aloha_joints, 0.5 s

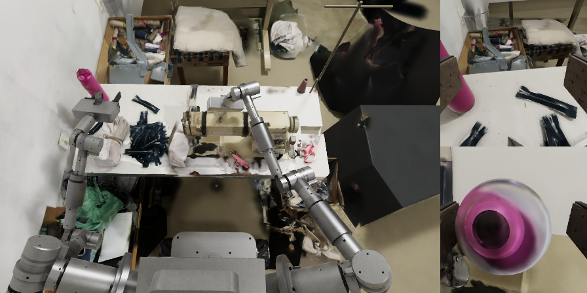R joints 165 -108 -68 -35 1 80 19, 680 -31 94, 29 20 -94, 7 -98 -19, 78. L joints 64 100 -98 -100 -1 58 -10, 676 439 232, 89 -8 -44, -10 -99 -2, 78. Camera 49 -46 1207, 37 1 -93, 1 -100 -1
[1.118, 1.744, -1.710, -1.753, -0.023, 1.008, -0.181, 1.00, 2.887, -1.887, -1.183, -0.615, 0.015, 1.392, 0.329, 1.00]

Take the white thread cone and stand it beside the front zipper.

[1.140, 1.742, -1.716, -1.749, -0.033, 0.976, -0.166, 1.00, 2.887, -1.887, -1.183, -0.618, 0.015, 1.392, 0.325, 0.16]
